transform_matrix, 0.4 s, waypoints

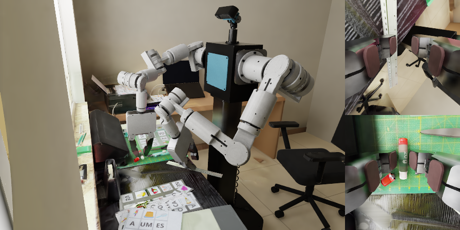R 498 -83 19, 0 -20 -98, -100 8 -1, 36. L 260 125 27, -49 -32 -81, -58 -57 58, 44. Camera 752 1148 711, -32 -88 -34, -94 34 0
right matrix: -0.078 -0.997 -0.003 0.498 -0.976 0.077 -0.202 -0.083 0.201 -0.013 -0.979 0.019; gripper: 0.036
left matrix: 0.649 -0.581 -0.491 0.260 -0.755 -0.570 -0.324 0.125 -0.091 0.581 -0.809 0.027; gripper: 0.044

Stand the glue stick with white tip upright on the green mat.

right matrix: -0.073 -0.997 -0.006 0.498 -0.976 0.073 -0.204 -0.083 0.204 -0.010 -0.979 0.016; gripper: 0.017
left matrix: 0.650 -0.579 -0.491 0.260 -0.754 -0.571 -0.324 0.125 -0.093 0.581 -0.808 0.027
